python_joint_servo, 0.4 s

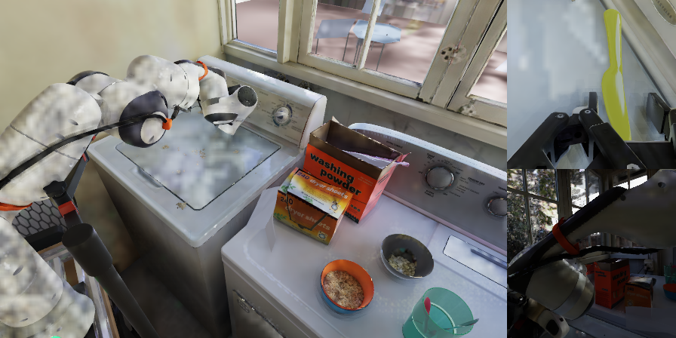R joints 21 58 9 -70 52 143 83, 709 465 21, 10 70 -71, 99 -14 1, 48. Camera 235 -459 685, 41 62 -67, 83 -56 0
arm.servo_j([0.367, 1.017, 0.154, -1.224, 0.905, 2.498, 1.450])
arm.gripper.move(0.048)

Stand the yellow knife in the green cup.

arm.servo_j([0.363, 1.038, 0.154, -1.208, 0.908, 2.474, 1.464])
arm.gripper.move(0.037)
